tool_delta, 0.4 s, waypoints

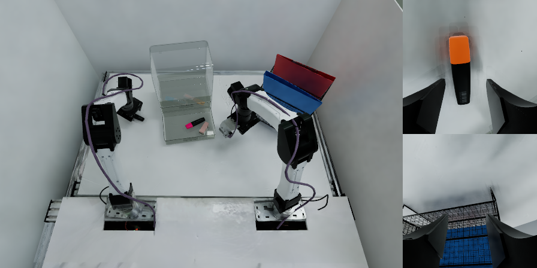R 213 852 534, 10 99 10, -62 -2 79, 50. L -337 935 629, -26 90 34, 46 -20 87, 54. Camera 965, 0 88 48, 100 0 0

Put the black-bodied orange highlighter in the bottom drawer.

R500500500500500500501 L497495507501500499501
